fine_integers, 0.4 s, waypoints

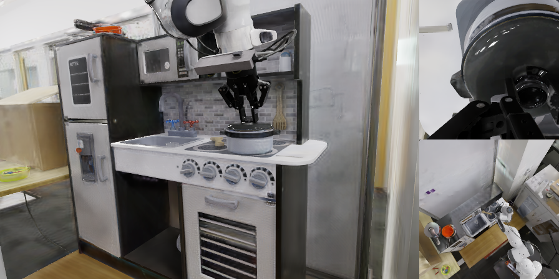R 722 -183 92, 35 0 -94, 0 100 0, 31. Camera 114 -472 145, 81 56 -16, 56 -83 -4
72180,-18316,9162,1,27847,-65,3119

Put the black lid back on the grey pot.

73477,-19038,9211,-13,27886,-37,7
